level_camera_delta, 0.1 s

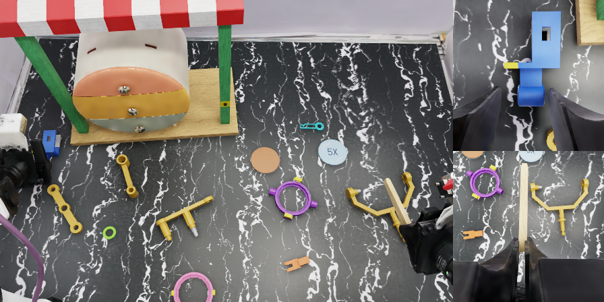R 292 618 172, -15 57 81, 98 0 18, 8. L -429 817 374, -5 61 79, 100 1 5, 51. Camera 853, 0 90 44, 100 0 0

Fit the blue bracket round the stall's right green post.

R500500500500500500492 L504515499497499499499
